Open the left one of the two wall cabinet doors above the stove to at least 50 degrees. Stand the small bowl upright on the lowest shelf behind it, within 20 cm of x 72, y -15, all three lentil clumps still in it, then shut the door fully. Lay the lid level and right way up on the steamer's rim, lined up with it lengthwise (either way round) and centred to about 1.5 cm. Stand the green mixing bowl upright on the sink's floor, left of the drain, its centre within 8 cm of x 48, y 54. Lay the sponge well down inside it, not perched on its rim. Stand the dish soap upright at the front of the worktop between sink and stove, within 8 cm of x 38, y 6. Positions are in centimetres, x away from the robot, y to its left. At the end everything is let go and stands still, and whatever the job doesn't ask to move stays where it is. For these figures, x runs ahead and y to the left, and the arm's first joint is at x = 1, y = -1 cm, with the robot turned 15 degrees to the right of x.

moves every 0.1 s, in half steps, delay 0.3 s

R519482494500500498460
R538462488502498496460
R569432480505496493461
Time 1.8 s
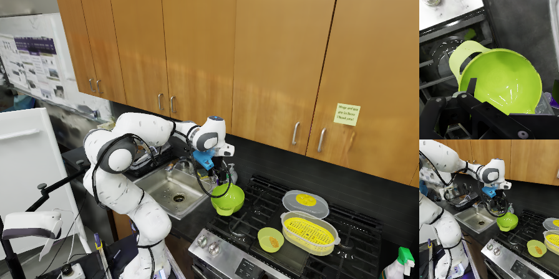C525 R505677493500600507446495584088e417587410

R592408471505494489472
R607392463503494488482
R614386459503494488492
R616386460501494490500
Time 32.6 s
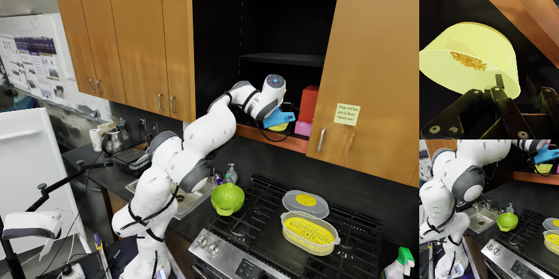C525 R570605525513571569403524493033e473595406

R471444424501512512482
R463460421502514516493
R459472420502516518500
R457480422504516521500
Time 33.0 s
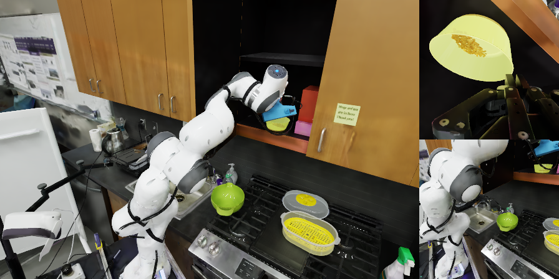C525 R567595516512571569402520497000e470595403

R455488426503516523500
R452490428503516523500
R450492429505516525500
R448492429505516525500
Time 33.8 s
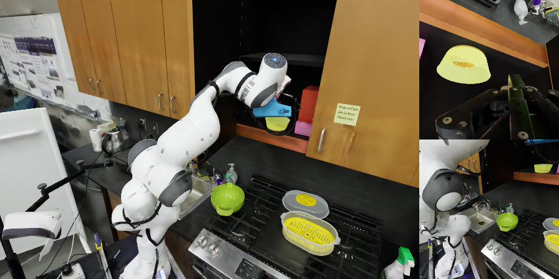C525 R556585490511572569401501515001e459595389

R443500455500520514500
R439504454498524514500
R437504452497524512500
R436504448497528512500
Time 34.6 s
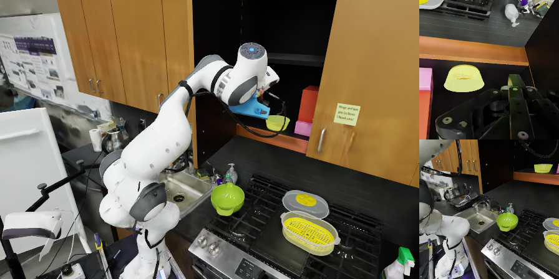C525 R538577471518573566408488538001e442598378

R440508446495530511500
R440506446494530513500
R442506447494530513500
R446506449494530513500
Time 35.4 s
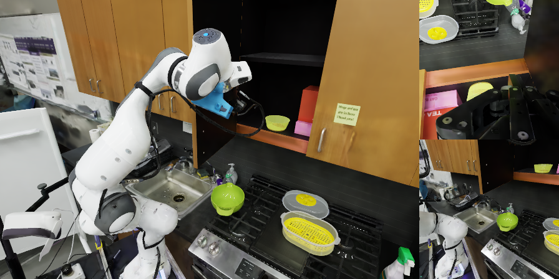C525 R517571451528577557424481563001e422603373

R446498447492532513500
R451496452492530513500
R447492457492534513500
R442490465490538513500
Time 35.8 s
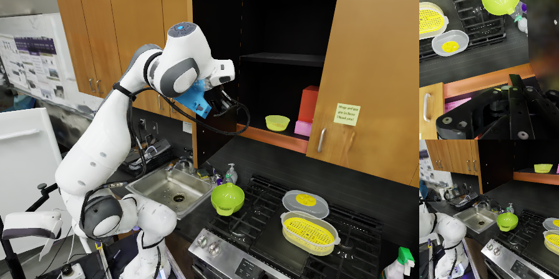C525 R507569441533579552435479573001e414605374

R460494479491532511500
R460494497487536508500
R458496511485540508500
R450496526481546510500
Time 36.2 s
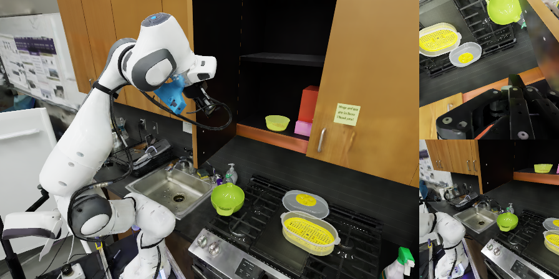C525 R496567433537582544449478583001e407606376

R448494534479550509500
R449492540477552509500
R455492541477552509500
R464496546479552509500
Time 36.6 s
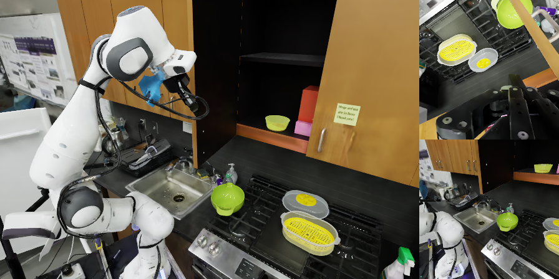C525 R484565433543585531468483593001e400605383

R474498549481552508500
R489506557483552504500
R498514562486552500500
R516520566486546498500
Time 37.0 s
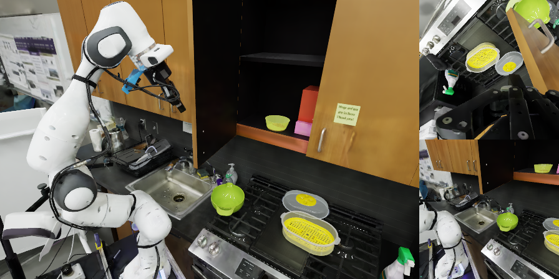C525 R473564439548587511493492599001e394603393

R526522568488542497500
R534522551492528501500
R545520544494520503500
R552516539498512504500
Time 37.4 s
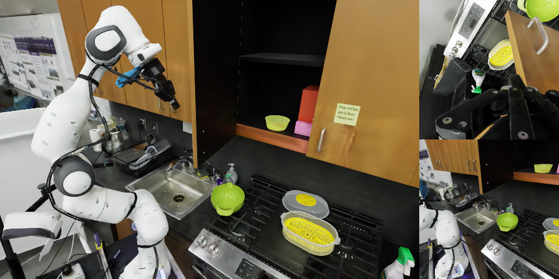C525 R469564447552585494517497598001e391601403

R554514539498508504500
R554512539498506504500
R554510537
R554508533
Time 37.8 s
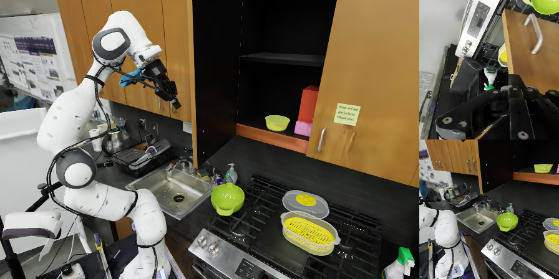C525 R470566452552584487526499597001e390600408

R555506531
R555506531
R555506531
R551504528
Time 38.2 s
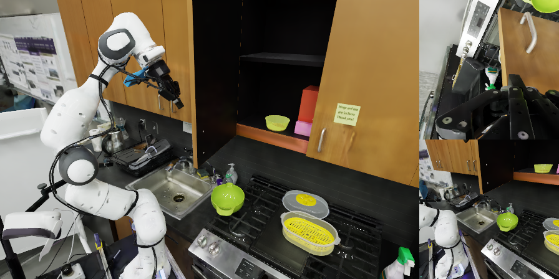C525 R472566455552584486527499596001e391599409

R545504524
R542504521
R540504519
R538504519
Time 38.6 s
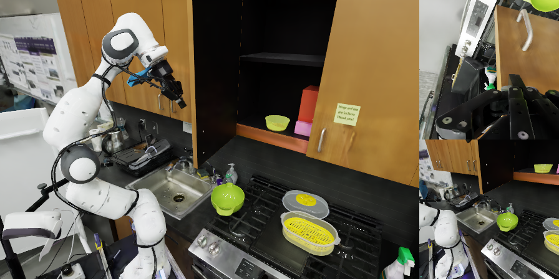C525 R474567457552584486527500596001e392598410

R538504517
R534504516
R525504513
R511502509
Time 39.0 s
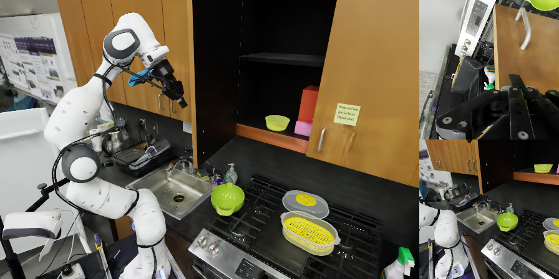C525 R476567457552584485528499596001e393597411

R498500504
R492498501
R490500499
R492502497
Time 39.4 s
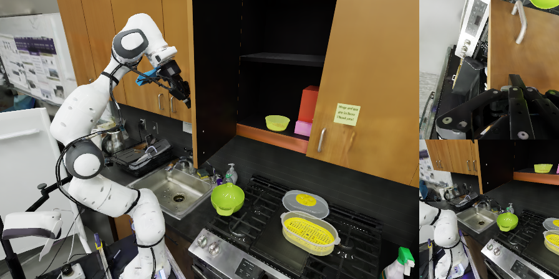C525 R480567459550585485528500596001e394596413

R495504495
R497504496
R498506496
R498506496
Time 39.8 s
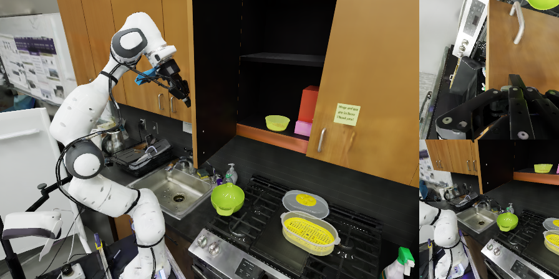C525 R479566460551585486527500596001e394596413

R498506496
R498506496
R498504496
R498504498
R500502498
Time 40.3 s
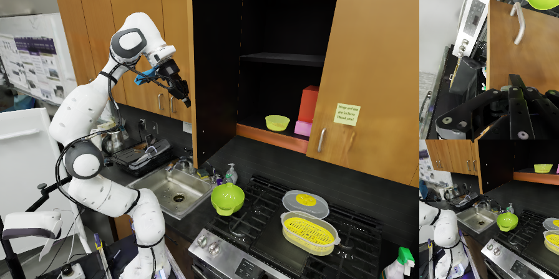C525 R479567459551585486527500596001e394596413

hold
hold
R515504494500498498500
R529508489500496496500
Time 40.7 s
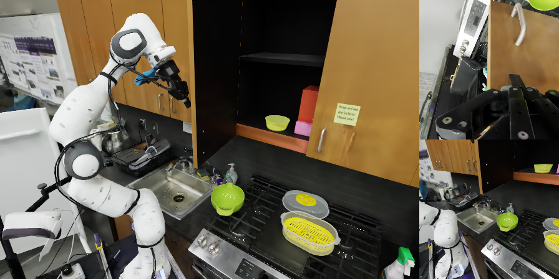C525 R479567459551585485527500596001e394597413

R553512482499490494500
R571516478499486490500
R584516474499484490500
R592516469497482490500
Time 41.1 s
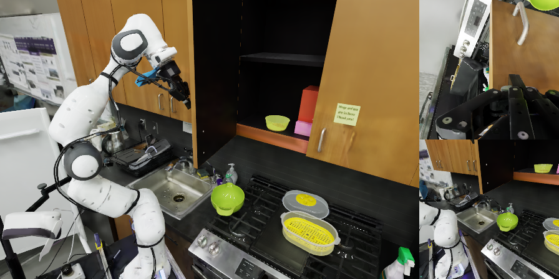C525 R482568458551585486526500596001e393597412

R597512467497480490500
R598510470497478490500
R598508474497478490500
R597508478497478490500
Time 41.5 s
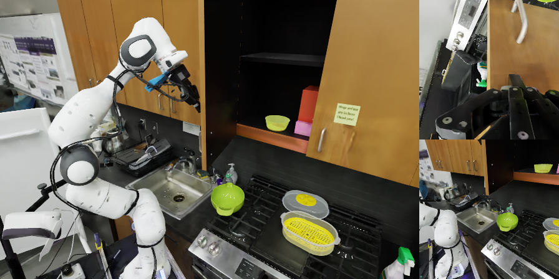C525 R494570453554584490519499598001e393598408

R598506486495478489500
R600506490495478489500
R603504496495478491500
R606504503497476492500
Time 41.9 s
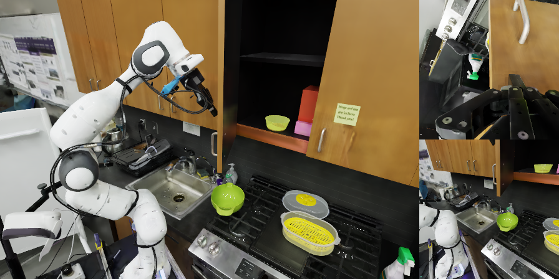C525 R507572447557582496509498600001e395598404

R610504507497476492500
R611504514497478492500
R613504518497478492500
R612502524497478492500
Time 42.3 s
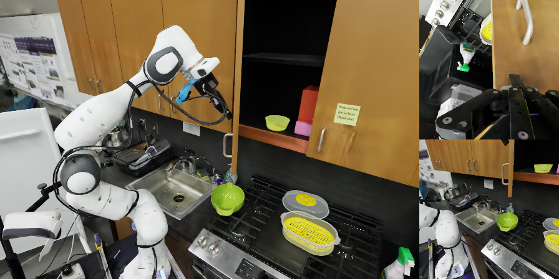C525 R521573444560580502499498600001e399596402

R611502530497478492500
R609500535497478494500
R608500541499476494500
R607496547499476494500
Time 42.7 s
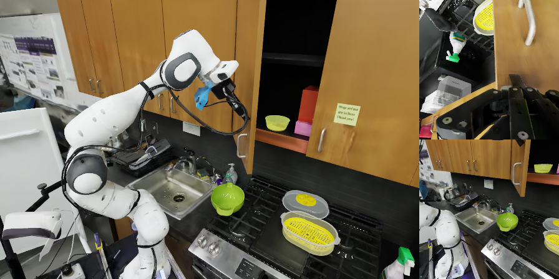C525 R535575443562578508489498599001e405594401

R608494553501476494500
R608494557501476494500
R607494563501476494500
R607492567501476492500
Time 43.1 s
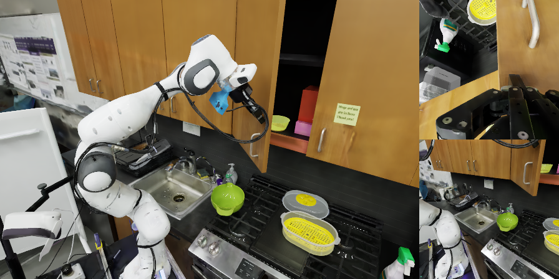C525 R549577445562577514479499598001e413591401

R606492573501476492500
R605492577499476492500
R603492581499476494500
R600492585499478494500
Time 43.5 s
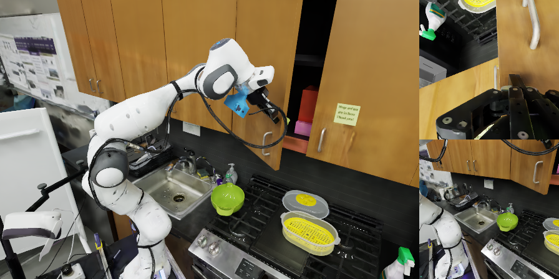C525 R563578450562575522469498595001e422588403

R600492591499478494500
R597492594499478492500
R595492600499478492500
R592494602499478492500
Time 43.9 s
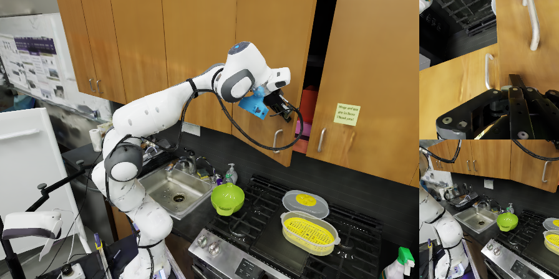C525 R575579456561574529459498591001e433586408

R568492585499484494500
R562490584497484494500
R557490581497486494500
R545488574499486494500
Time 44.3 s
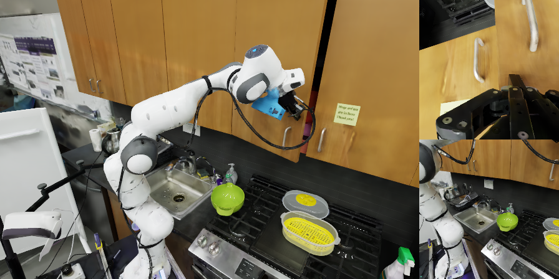C525 R587580464559572536451497587001e442585415

R542490572497488494500
R538492569497490494500
R528492564497492496500
R525492563497492496500
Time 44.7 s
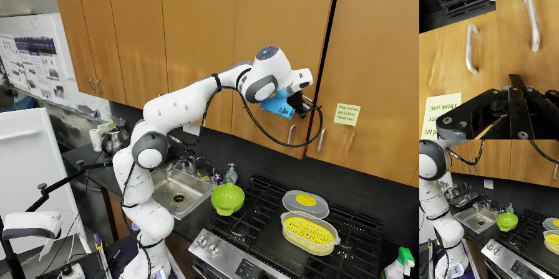C525 R593580470558571539446497584001e448585421

R521494561497494496500
R515494556498494498500
R515494556498494498500
R515496556498494498500
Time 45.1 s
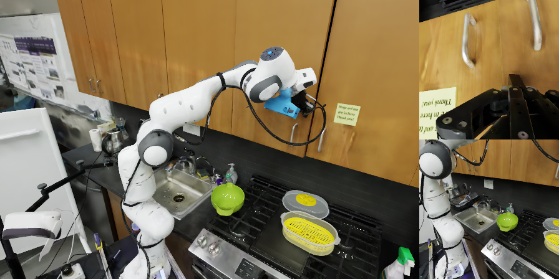C525 R597580473558571540444498583001e452585424

R513496556496494498500
R513498556496494498500
R513498556496494500500
R510498552496494500500
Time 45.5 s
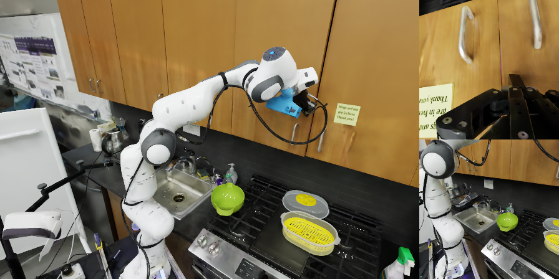C525 R598580475558570541444498583001e454586426

R506498547496494500500
R501500544496494500500
R499500542496496502500
R497500540
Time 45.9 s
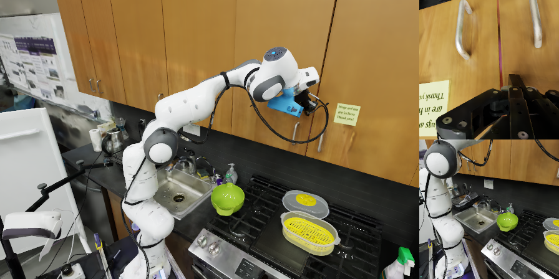C525 R600579476559569542443499582001e455586427

R497500540
R499502538
R499502538
R499502538
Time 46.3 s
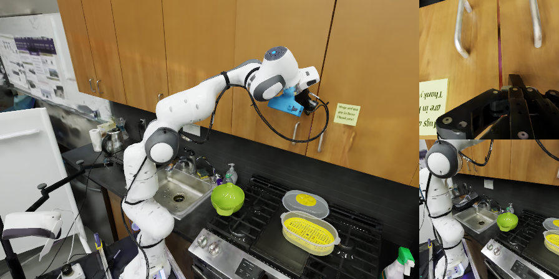C525 R600579477558570541443499582001e456587428

R499502538
R499502538
R489502525
R478502511
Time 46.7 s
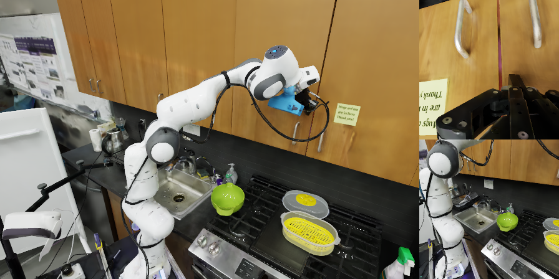C525 R600579477558571541443499582001e455586428

R465508494500498496500
R448512478501498494500
R437528468505500489540
R427544471508502483540
R422566482513504477540
R416584496514504471532
R411594501514504467522
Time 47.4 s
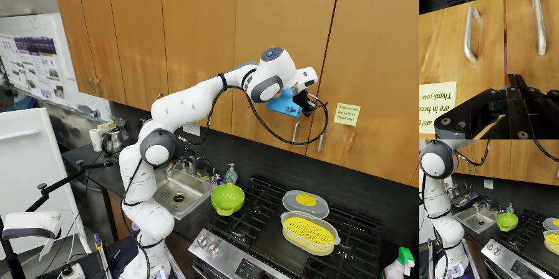C525 R597580471562568539444503583014e449585421

R407598503514504465513
R409598503514504467500
R415596504512502469500
R432594510511498475500
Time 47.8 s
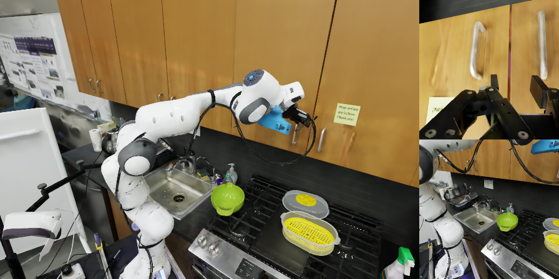C525 R591591467573556540449506586047e436585410

R450592516508496481500
R473590525505490489500
R490588533505486493500
R503584543504482497500
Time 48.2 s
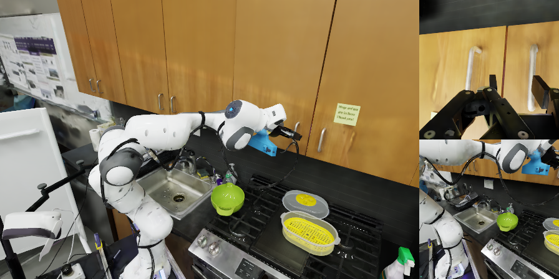C525 R585605466580544541452507587047e428587402

R513582546504480497500
R518582549504480498500
R522582549504480498500
R522582549504480498500
